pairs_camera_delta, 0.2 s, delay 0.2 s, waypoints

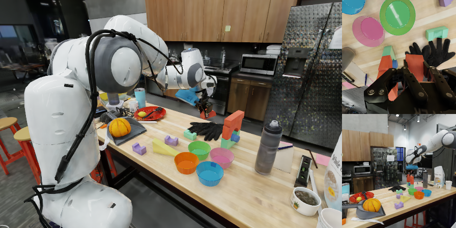R 175 2 881, 29 78 55, -52 -36 78, 34. Camera 611, -4 -90 -44

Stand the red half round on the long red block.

position x=+53 y=-18 z=-3 rotation rx=-1.2 ry=-2.8 rz=+0.4 grip=-34
